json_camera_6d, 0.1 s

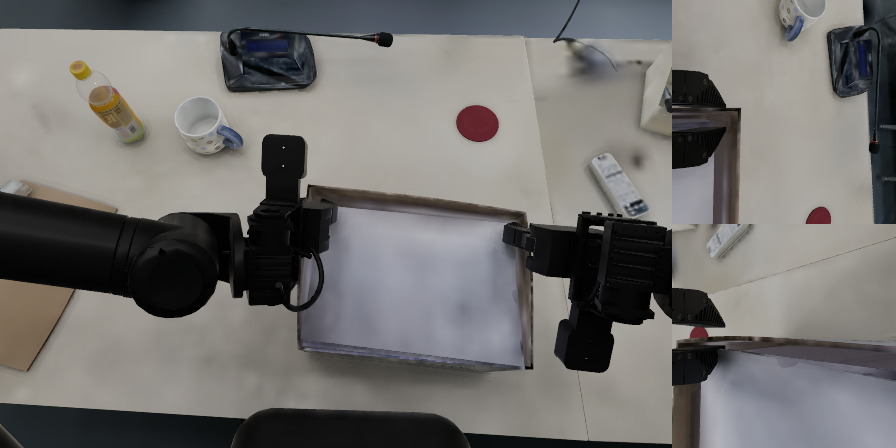R 285 13 673, 7 -13 99, -100 -8 6, 20. L -35 -26 696, 8 -19 98, 99 8 -7, 21. Camera 848, -3 -34 -94
{"right": {"position": [0.285, 0.013, 0.673], "rotation": [-0.068, 0.988, 0.137, -0.995, -0.077, 0.063], "gripper": 0.020}, "left": {"position": [-0.035, -0.026, 0.696], "rotation": [0.070, -0.978, -0.194, 0.994, 0.085, -0.068], "gripper": 0.021}}

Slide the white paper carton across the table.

{"right": {"position": [0.286, 0.008, 0.674], "rotation": [-0.077, 0.988, 0.134, -0.995, -0.085, 0.059], "gripper": 0.020}, "left": {"position": [-0.035, -0.028, 0.701], "rotation": [0.074, -0.980, -0.183, 0.994, 0.087, -0.065], "gripper": 0.020}}
